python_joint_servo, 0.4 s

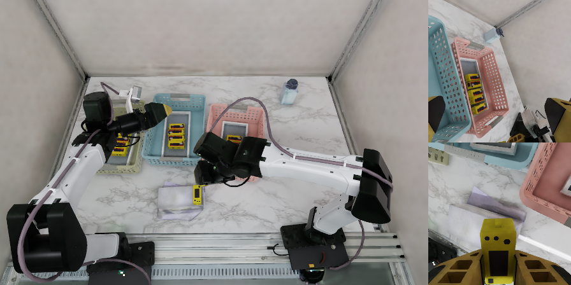R joints 62 89 71 -45 -1 53, 179 29 147, 21 41 -89, 18 -91 -37, 25. L joints -3 79 53 -2 57 -34, 350 133 250, 41 -88 -25, -39 -41 82, 93. Camera -118 41 856, 50 -7 -86, -11 -99 1
right.servo_j([1.090, 1.549, 1.237, -0.789, -0.022, 0.921])
right.gripper.move(0.025)
left.servo_j([-0.061, 1.376, 0.929, -0.035, 0.995, -0.595])
left.gripper.move(0.093)

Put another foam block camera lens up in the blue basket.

right.servo_j([0.655, 1.244, 0.696, 0.172, -0.614, 0.445])
right.gripper.move(0.017)
left.servo_j([-0.227, 1.570, 1.044, 0.035, 1.168, -1.400])
